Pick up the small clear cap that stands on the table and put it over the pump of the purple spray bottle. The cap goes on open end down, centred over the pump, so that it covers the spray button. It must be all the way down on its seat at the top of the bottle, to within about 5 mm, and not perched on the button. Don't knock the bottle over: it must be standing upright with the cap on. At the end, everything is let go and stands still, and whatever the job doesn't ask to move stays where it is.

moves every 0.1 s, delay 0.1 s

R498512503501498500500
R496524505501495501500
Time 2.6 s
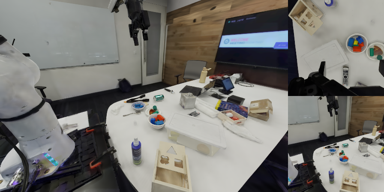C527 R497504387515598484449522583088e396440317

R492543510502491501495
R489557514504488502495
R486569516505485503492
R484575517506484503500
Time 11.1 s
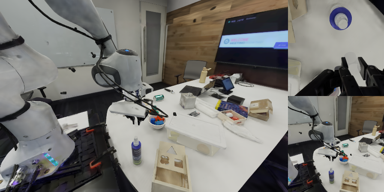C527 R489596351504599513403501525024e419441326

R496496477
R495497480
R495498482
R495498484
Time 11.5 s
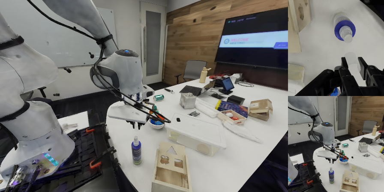C527 R490596345504599512403501525024e419441325

R496498486
R496499487
R496499487
R496500487
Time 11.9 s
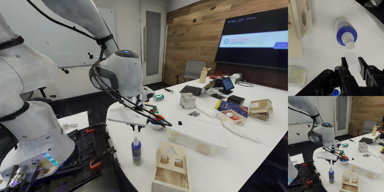C527 R490596342504599512403501525024e420441325

R495500490
R495499493
R495499495
R495499496
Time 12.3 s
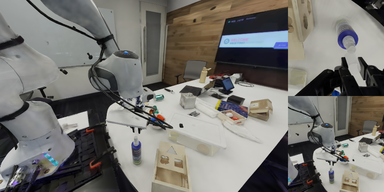C527 R490596340504599512403501525024e420441324

R495499496
R495499496
R495499497
R497498499
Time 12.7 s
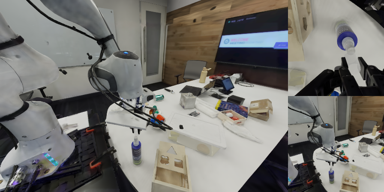C527 R490597340503599513403500525024e420441324

R498497501
R499497502
R500497502
R500498501
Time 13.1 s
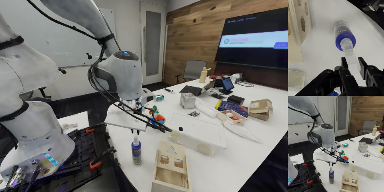C527 R489596339503599513403499525024e419441324

hold
hold
hold
hold
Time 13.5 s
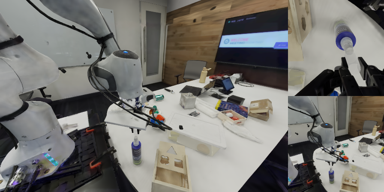C527 R489596339503599513403499525024e419441325

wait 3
R500503500
R499506499
R499507499
R500510499
R501512500
R503513500
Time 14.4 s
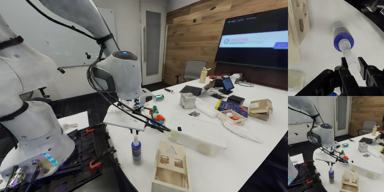C527 R488597339502599513403498525024e419441324

R504515500
R504516500
R505515500
R505515500
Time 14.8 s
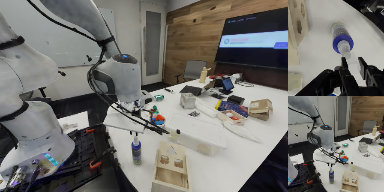C527 R487599339502599513403498525024e422442324

R506515500
R506515500
R506516500
R506516500
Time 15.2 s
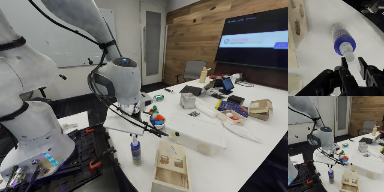C527 R487602339502599513403498526024e426443323

R507515501
R507516501
R508516501
R505517501
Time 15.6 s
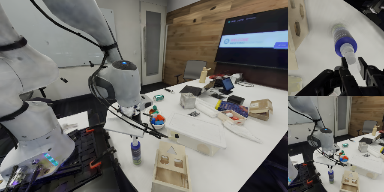C527 R488604339503599513403500526024e429443322

R503519500
R503520500
R504519500
R504516500
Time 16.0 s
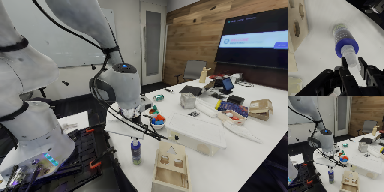C527 R488606339503599513403500526024e432445321

R504514499
R504512499
R504511499
R504510499
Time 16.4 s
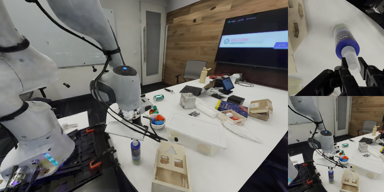C527 R488607339503599513403499526024e435445320

R504510499
R504509499
R503507500
R503504500
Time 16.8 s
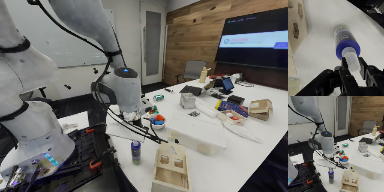C527 R488608339503599513403499526024e437446319

R500500500
hold
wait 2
R500500500500500500528
R500500500500500500528
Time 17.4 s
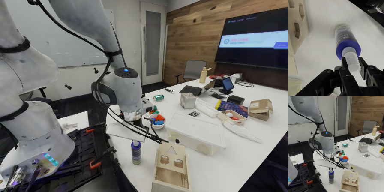C527 R488608339503599513403499526024e437446319

R500500500500500500528
R500499500500500500520
R502498499500500499510
R502498499
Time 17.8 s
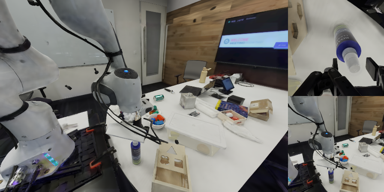C527 R488609339502599514403499526052e437446319

R502498499
R501498500
R500498501
R500498502
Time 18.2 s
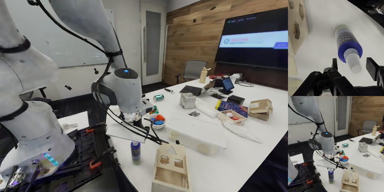C527 R489609339503599514403499526052e437446319

R500499502
hold
R499498500
R499496500
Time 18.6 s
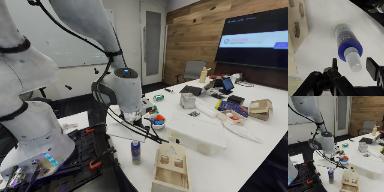C527 R489609339503599514403500526052e437446319

R499487499
R499477498
R497458496
R494442495
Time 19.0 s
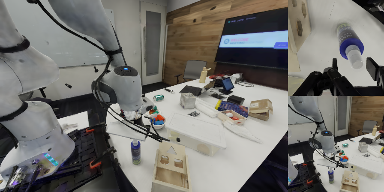C527 R490605340504599514404500526052e430444321

R493437494
R491438492
R488456492
R486474493498502502500
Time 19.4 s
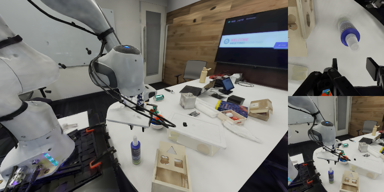C527 R491589339505599515403501524052e413441327

R486488494499503502500
R488496497499503503500
R490499499500502503500
R491499500500502503500
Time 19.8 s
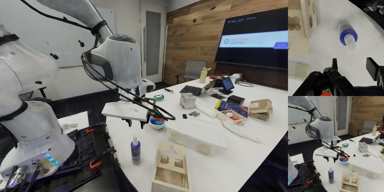C527 R490586338505599513403501524052e405440329

R493498500500502503500
R496497500
R498498500
hold
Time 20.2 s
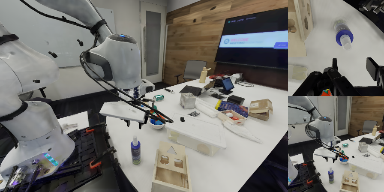C527 R488586338503599514404499526052e404440329

hold
hold
hold
hold
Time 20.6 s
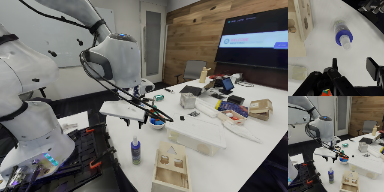C527 R488586338503599513403499526052e403440329

hold
hold
hold
hold
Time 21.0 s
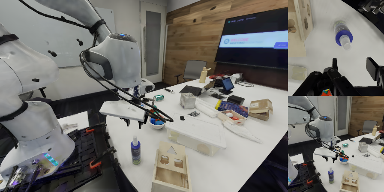C527 R488586338503599513403499526052e403440329

hold
hold
hold
hold
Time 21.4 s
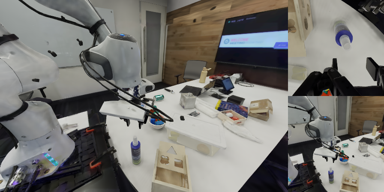C527 R488586338503599513403499526052e403440329

hold
hold
hold
hold
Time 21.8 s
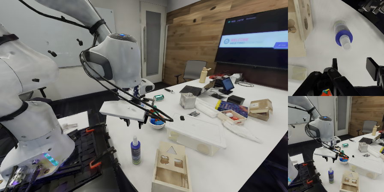C527 R488586338503599513403499526052e403440329

done
